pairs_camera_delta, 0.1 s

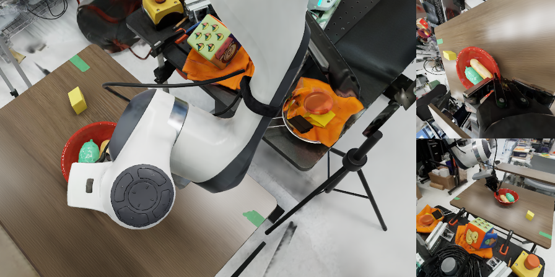R -174 88 717, -30 7 95, 61 78 13, 7. Camera 686, -2 -44 -90

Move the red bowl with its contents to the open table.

position x=-3 y=+8 z=+3 rotation rx=-0.5 ry=-0.2 rz=+0.5 grip=-7
